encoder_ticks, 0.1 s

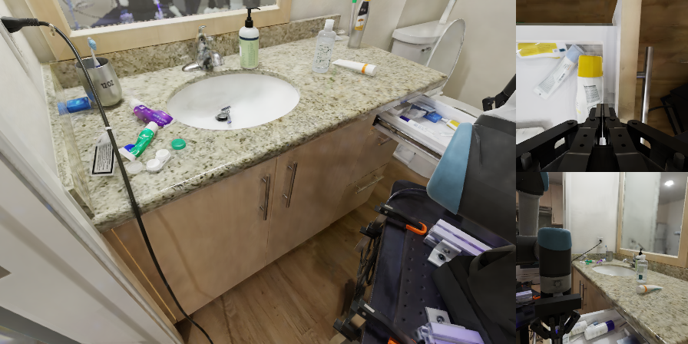R joints -225 -63 114 -141 -90 12, 477 -286 -39, 0 0 -100, -84 -55 0, 1. Camera -130 425 377, 70 -3 -71, -1 -100 3
-509,1335,3344,442,1023,2186,1

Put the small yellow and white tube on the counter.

-498,1346,3324,449,1023,2198,0
